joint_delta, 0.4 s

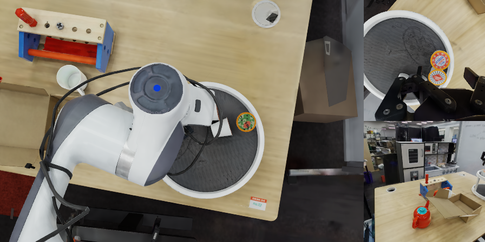R joints -16 4 0 -111 0 116 28, 556 -159 272, 0 0 -100, 71 70 0, 82. Camera 485 -200 1039, 7 1 -100, 11 -99 -1

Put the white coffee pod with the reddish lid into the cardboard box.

R501505501484499520505501
